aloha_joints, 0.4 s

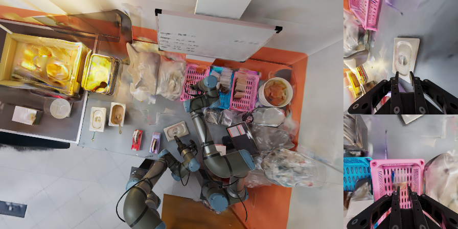R joints -64 -134 -61 -70 98 206, 758 -23 120, -1 19 -98, 0 98 19, 24. L joints -126 -100 -133 -31 127 15, 366 55 72, 43 41 -81, -62 -51 -59, 35. Camera 469 109 1449, 5 1 -100, 16 -99 0
[-2.200, -1.749, -2.317, -0.544, 2.214, 0.261, 0.40, -1.114, -2.339, -1.059, -1.219, 1.717, 3.598, 0.28]

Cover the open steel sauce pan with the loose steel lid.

[-2.328, -1.894, -2.384, -0.219, 2.374, 0.329, 0.41, -1.114, -2.339, -1.059, -1.219, 1.717, 3.598, 0.28]
